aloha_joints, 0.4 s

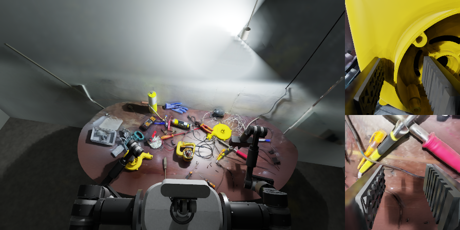R joints -69 75 100 -108 13 130 -6, 489 -427 155, 3 0 -100, -1 -100 0, 34. L joints -97 -84 130 -114 -1 114 63, 441 334 53, 12 9 -99, -97 22 -10, 34. Camera -97 49 1439, 55 0 -83, 3 -100 2
[-1.691, -1.473, 2.261, -1.989, -0.012, 1.986, 1.094, 0.42, -1.197, 1.315, 1.753, -1.888, 0.228, 2.263, -0.100, 0.42]

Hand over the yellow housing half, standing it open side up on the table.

[-1.691, -1.474, 2.260, -1.989, -0.011, 1.985, 1.094, 0.00, -1.197, 1.315, 1.753, -1.888, 0.228, 2.263, -0.100, 0.41]
